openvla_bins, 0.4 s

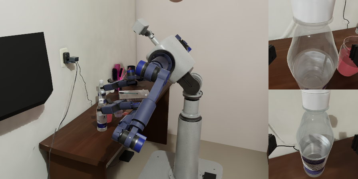R -226 -22 2019, -74 10 67, 63 -26 73, 82. L -200 118 1659, -75 10 65, 61 -27 74, 82. Base. Camera 847, 0 -94 -34

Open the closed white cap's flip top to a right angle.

125 130 132 128 128 128 254 131 111 118 125 127 128 255 128 128 128
